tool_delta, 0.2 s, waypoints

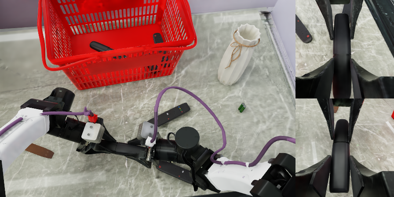R -55 763 218, -96 19 18, 18 -2 98, 34. L -109 766 229, 90 40 -18, -21 1 -98, 32. Camera 870, 0 90 44, 100 0 0

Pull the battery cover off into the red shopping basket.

R484502457500495502466 L474497484503485497468
